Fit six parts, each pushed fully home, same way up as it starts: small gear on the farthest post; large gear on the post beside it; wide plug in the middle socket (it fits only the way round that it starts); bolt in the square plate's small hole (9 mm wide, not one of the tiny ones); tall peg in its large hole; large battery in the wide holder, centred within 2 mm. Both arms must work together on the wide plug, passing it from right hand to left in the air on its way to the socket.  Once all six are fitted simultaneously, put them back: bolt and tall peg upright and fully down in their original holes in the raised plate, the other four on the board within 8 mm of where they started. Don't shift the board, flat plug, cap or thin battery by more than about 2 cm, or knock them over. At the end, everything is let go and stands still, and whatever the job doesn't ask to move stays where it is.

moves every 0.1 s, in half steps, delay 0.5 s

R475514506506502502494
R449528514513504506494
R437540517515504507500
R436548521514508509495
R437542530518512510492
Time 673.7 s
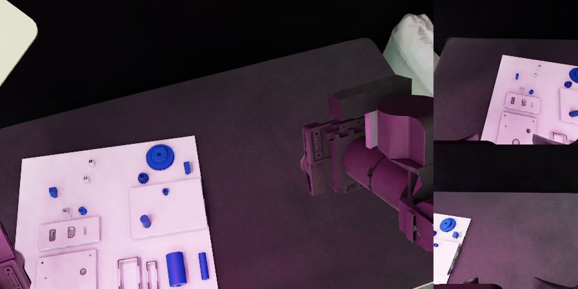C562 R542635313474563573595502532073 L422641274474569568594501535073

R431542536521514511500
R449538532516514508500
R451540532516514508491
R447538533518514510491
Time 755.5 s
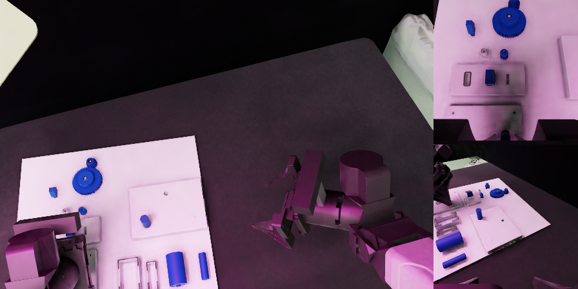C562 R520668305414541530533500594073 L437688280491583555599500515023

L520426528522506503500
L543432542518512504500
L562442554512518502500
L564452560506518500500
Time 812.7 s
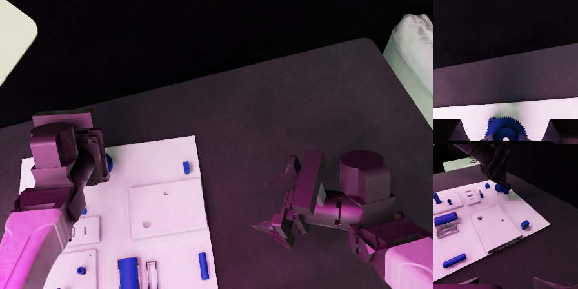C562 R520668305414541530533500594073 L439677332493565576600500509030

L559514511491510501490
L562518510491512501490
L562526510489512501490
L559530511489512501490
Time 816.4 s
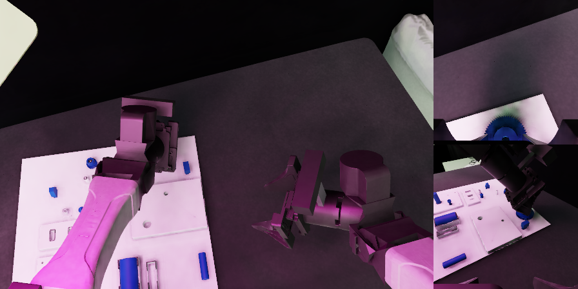C562 R520668305414541530533500594073 L470688341509572569599500488045

L503404511520500498500
L473410506518494497500
L442422497513488498500
L446438497511490499500
L426454488506486500493
L418468481504484499493
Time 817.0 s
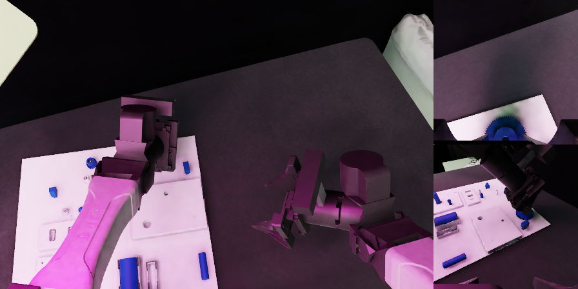C562 R520668305414541530533500594073 L470687342509571570599500488045

L421472478503484499500
L414464480504484499500
L413456483506482500495
L418454481508484501495
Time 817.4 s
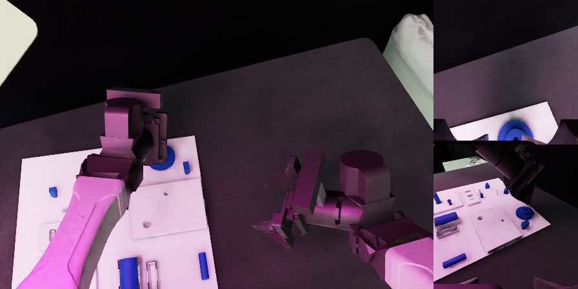C562 R520668305414541530533500594073 L465680342507568573600500491042

L424458481506486500495
L432464482506486502500
L444466485506488502500
L453468484504490501500
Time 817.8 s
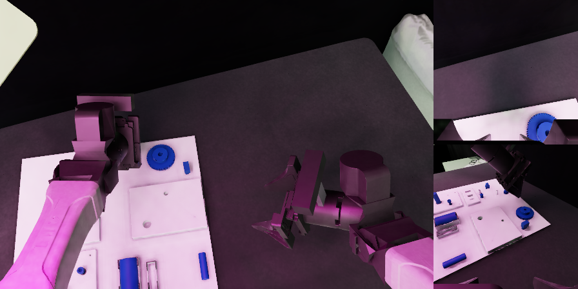C562 R520668305414541530533500594073 L452681340501570572600500500036

L461466485504492501500
L473474487504494501500
L480478489
L489482490502498501500
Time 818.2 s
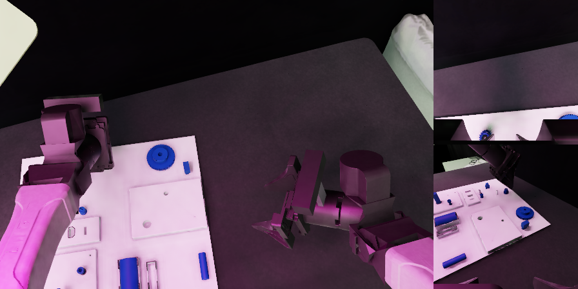C562 R520668305414541530533500594073 L440680338495570571600500508028

L491488490
L491490490502498501500
L491496490500498500500
L491498490
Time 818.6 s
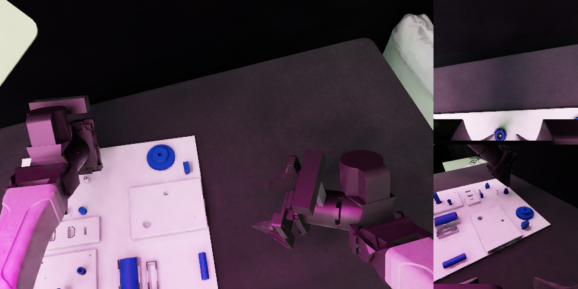C562 R520668305414541530533500594073 L435681337492571570599500512028

L491496490
L491496490
L492496491
L492496491
L492496491
L492496491
L495492496
L497484501
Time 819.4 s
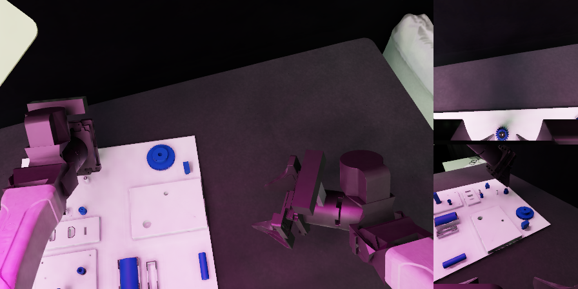C562 R520668305414541530533500594073 L434681336492571570599500512028

L501480504
L503480505
L501482504
L501488504
L501496503
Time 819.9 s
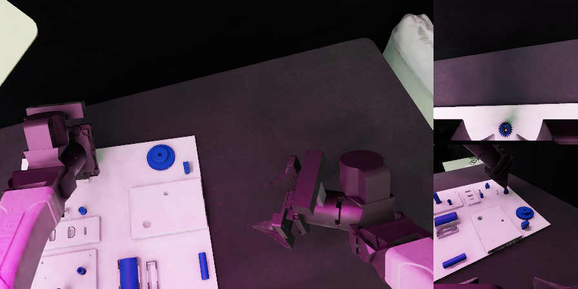C562 R520668305414541530533500594073 L433684335491572568599500513028

hold
hold
hold
L501512504
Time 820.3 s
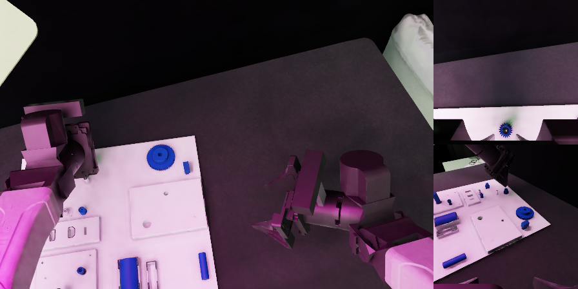C562 R520668305414541530533500594073 L433681335491571570599500513028

L502522507
L502522507
L503532505
L503540503
L503548503494502498500
L504548501492502499500
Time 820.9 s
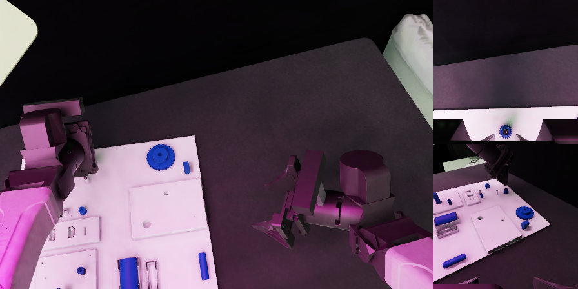C562 R520668305414541530533500594073 L433681336491570571599500513028

L504554501492502499500
L502560501490502499500
L503562503492502497500
L504558501492500497500
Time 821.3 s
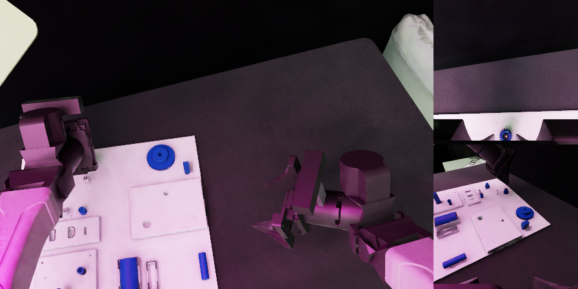C562 R520668305414541530533500594073 L432680337491568572599500513028

L504552501492500497500
L503546499492500497500
L503546497492500497500
L503546497491500497500
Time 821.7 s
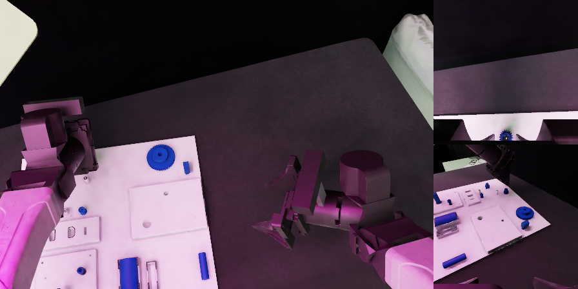C562 R520668305414541530533500594073 L432681337491569572599500513028

L503548497491500497500
L504542495491500497500
L503524497
hold
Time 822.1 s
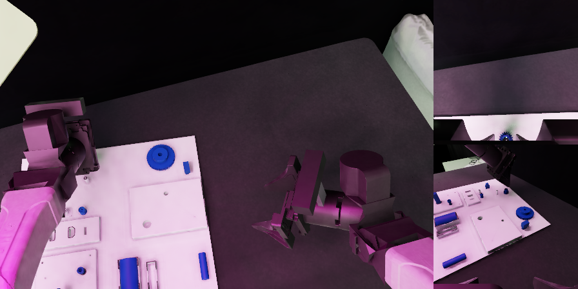C562 R520668305414541530533500594073 L432682338491568573599500512028

L501490503
L501488503
L501490503
L499490502
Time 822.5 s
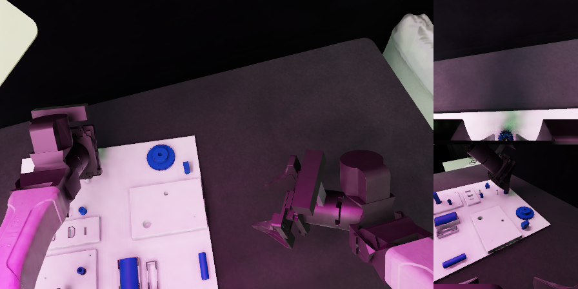C562 R520668305414541530533500594073 L432688337491571570599500512028

L501488503
L499490502
L499490502
L499492502
L499494502
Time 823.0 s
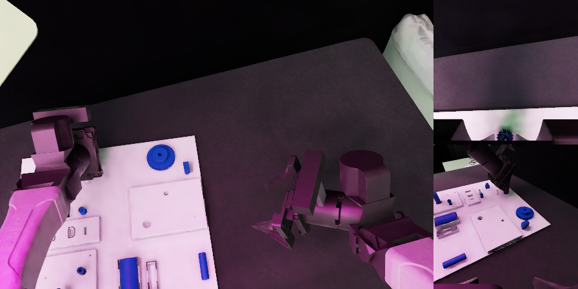C562 R520668305414541530533500594073 L433690337492572569599499512028

L499494502
L500494500
L500496500
L500496500
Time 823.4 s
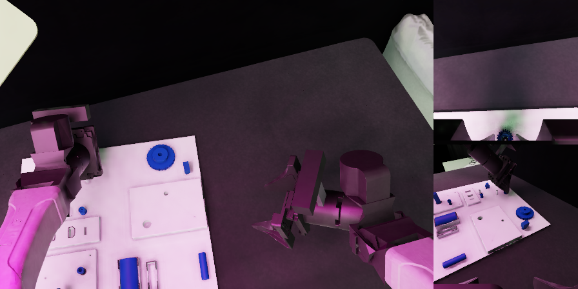C562 R520668305414541530533500594073 L433689337492572569599499512028

L500496500
L500496500
L500496500
L500496500
L500496500502500501472
L500496500502500501472
L500496500502500501484
L500500500499500502488
L500500500499500502488
L500500500500500500488
L497490501502500501490
L499480504504500501490
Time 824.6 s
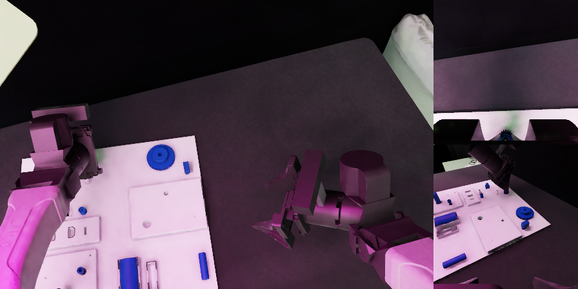C562 R520668305414541530533500594073 L433689337492571570599499512013

L501462504508500501490
L500446506510500501490
L499440508512500502490
L499440510514500503490
L499452508512500502490
L500466506508500501490
L522474497506504500490
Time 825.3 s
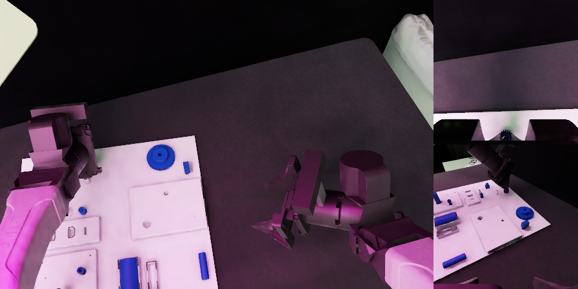C562 R520668305414541530533500594073 L433686337492571570599499512013

L544478489506508502490
L568486480504514501490
L587492479504518501490
L589498481504518501490
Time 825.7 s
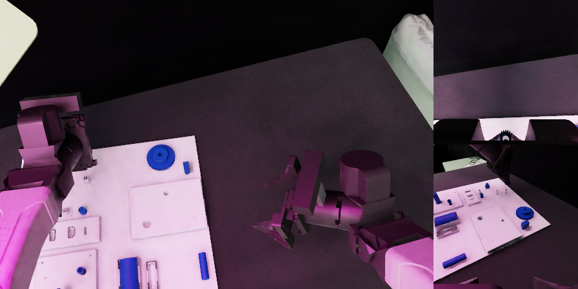C562 R520668305414541530533500594073 L432677339491566575599499512013

L585506480501518503490
L581508479501516503490
L572508480501514503490
L561528480497512501490
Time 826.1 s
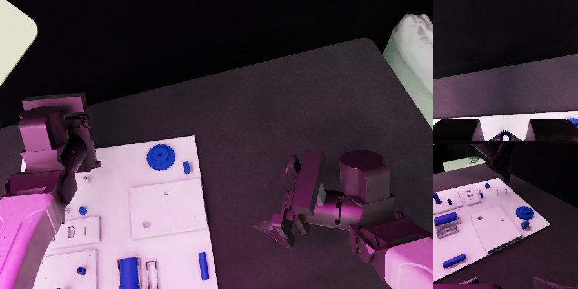C562 R520668305414541530533500594073 L438673336494564577600499509013

L549540485493510502490
L529542489493506502490
L514552490491502503490
L501564490489500503490
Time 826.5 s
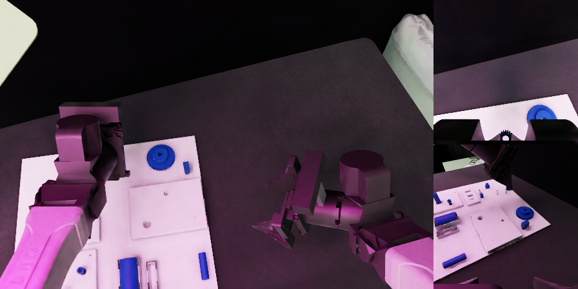C562 R520668305414541530533500594073 L453673332502564577600499499013

L499570491486500504490
L496570494486500504490
L496574492486500504490
L496572492486500504490
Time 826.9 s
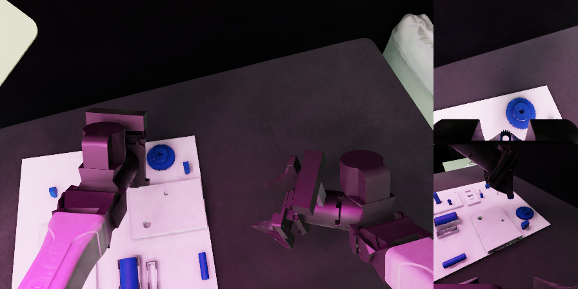C562 R520668305414541530533500594073 L462675330506564576600499492013

L496566492487500502490
L496568492487500502490
L498568493487500502490
L498568493487500502490
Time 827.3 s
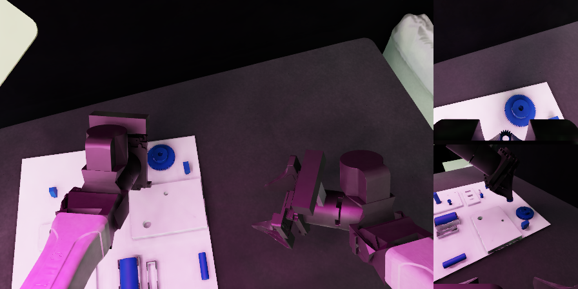C562 R520668305414541530533500594073 L462678330506566575600499492013

L498562493489500503490
L498554493491500503490
L499548496491500503490
L497548495491500503490
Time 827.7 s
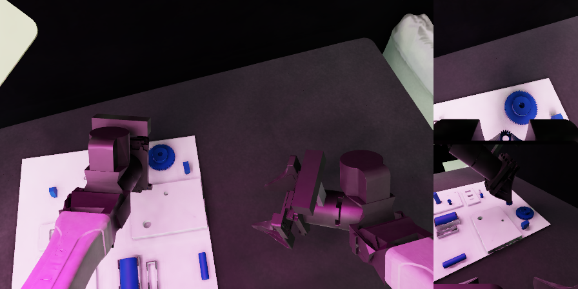C562 R520668305414541530533500594073 L462681329506568573600499492013

L497548495491500503490
L497548495491500503490
L497542495491500501490
L497524497
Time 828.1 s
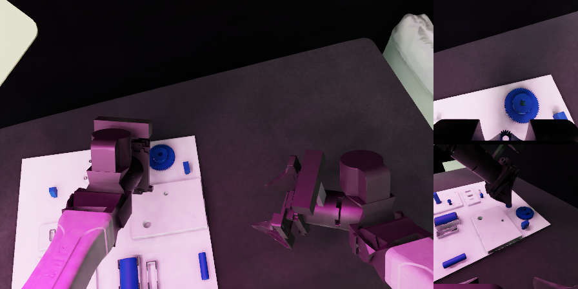C562 R520668305414541530533500594073 L462683329506569572600499492013

L498504499
hold
hold
L500500500500500500515
L500500500500500500515
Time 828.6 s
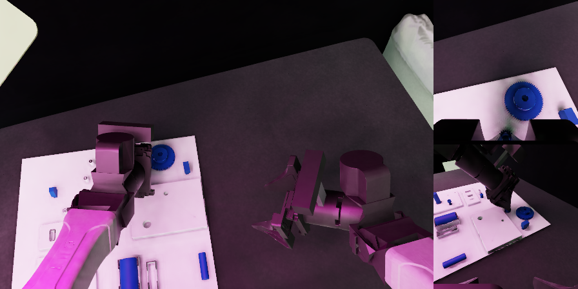C562 R520668305414541530533500594073 L462689328506572570600499492013

L500500500500500500514
hold
L501480503504500499500
L502458507509500499500
L501442509513500500500
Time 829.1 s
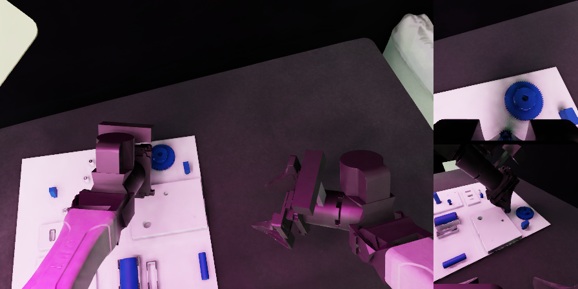C562 R520668305414541530533500594073 L462689328506572570600499492021

L501424511517500499500
L501416511517500499500
L501408511520500498500
L493400496520498498500
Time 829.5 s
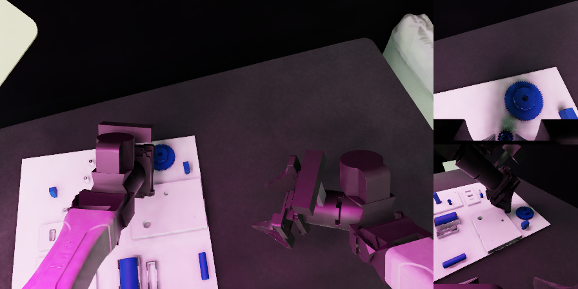C562 R520668305414541530533500594073 L462689328506572570600499492026

L485394480522496499500
L474412451515492499500
L463432433511490499500
L453454425506486500500
L460468449504488499500
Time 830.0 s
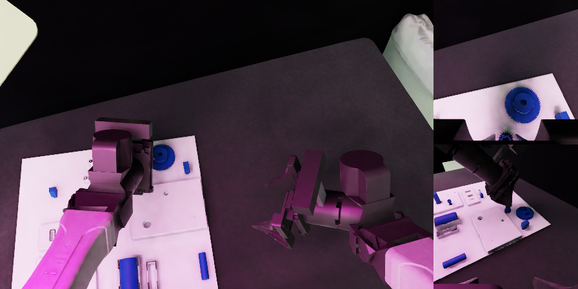C562 R520668305414541530533500594073 L462683329506569572600500492026

L462472449504488499500
L464470444505488497500
L458472423503486497500
L466466444505488497500
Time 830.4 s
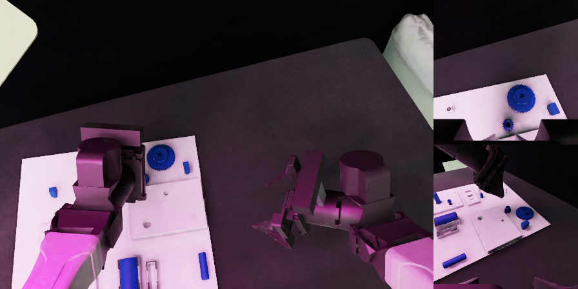C562 R520668305414541530533500594073 L459674321504566575600500494026

L465466446505488497500
L466472438503488499500
L460482419499486497500
L467482436499488497500
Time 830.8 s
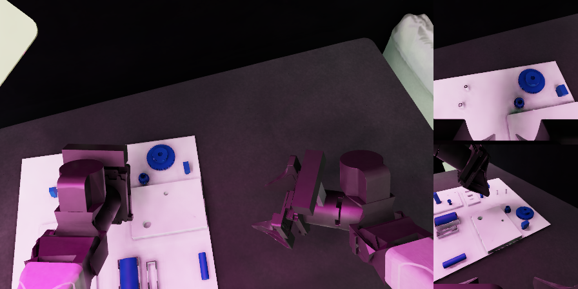C562 R520668305414541530533500594073 L453675311500568574600501499026

L467482436499488497500
L467486430497488497500
L462490413495488496500
L470490431497490497500
